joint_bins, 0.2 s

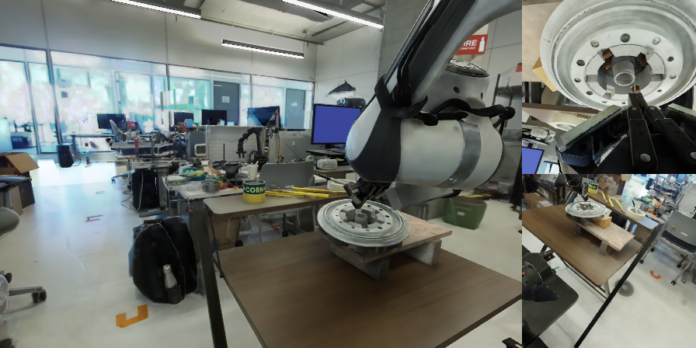R joints 42 44 -23 -119 53 196 -25, 677 81 174, 62 -19 -77, 9 98 -16, 3. Camera 243 530 358, 89 -40 -20, -40 -91 2

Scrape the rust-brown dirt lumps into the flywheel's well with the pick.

178 162 76 134 153 94 167 1
